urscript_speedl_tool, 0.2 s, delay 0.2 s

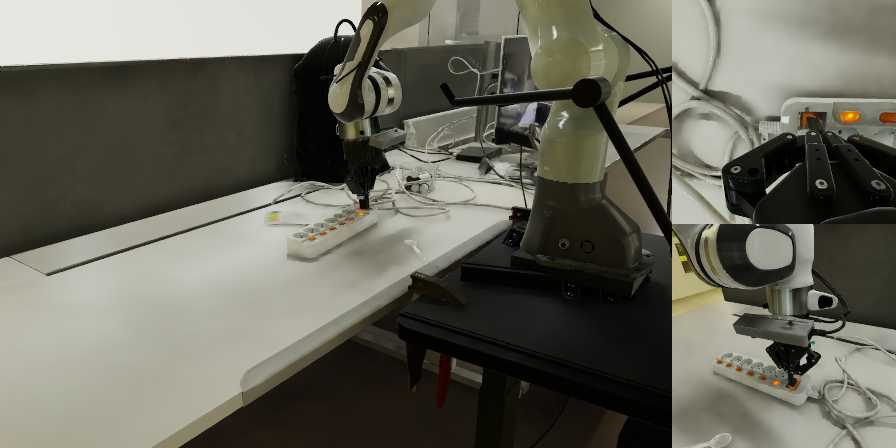R 71 413 1420, 11 99 -6, -52 1 -86, 0. Camera 465, 0 31 95, 100 0 0

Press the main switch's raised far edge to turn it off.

speedl(in_tool([0.000, 0.000, 0.032, 0.00, 0.00, 0.00]), a=5)
rq_move(255)
